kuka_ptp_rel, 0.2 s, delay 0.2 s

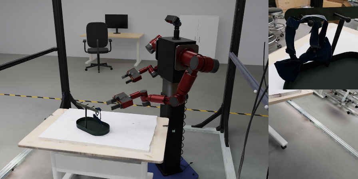R joints 53 -92 77 115 -51 -15 -155, 294 -426 180, 93 1 -36, 12 -95 30, 78. L joints -102 -108 147 -60 81 65 -98, 590 152 194, 97 12 -19, 14 -99 6, 77. Camera 984 1741 909, -32 -88 -34, -94 34 0

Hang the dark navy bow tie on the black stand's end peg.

END
